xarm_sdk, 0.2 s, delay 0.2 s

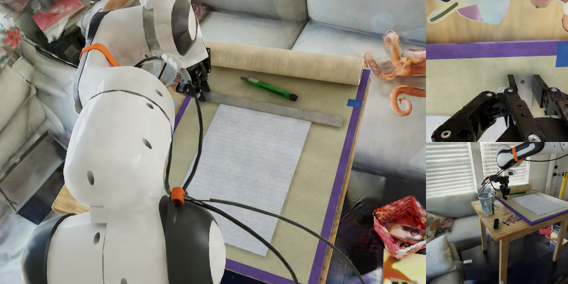R 722 83 28, -1 -1 -100, 96 -27 0, 25. Camera 151 -179 724, 51 26 -82, 13 -97 -22
arm.set_servo_cartesian([722.0, 83.1, 27.6, -179.8, 0.7, 74.4])
arm.set_gripper_position(245)

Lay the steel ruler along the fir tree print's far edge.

arm.set_servo_cartesian([723.4, 86.5, 30.3, -180.0, 0.6, 74.5])
arm.set_gripper_position(0)
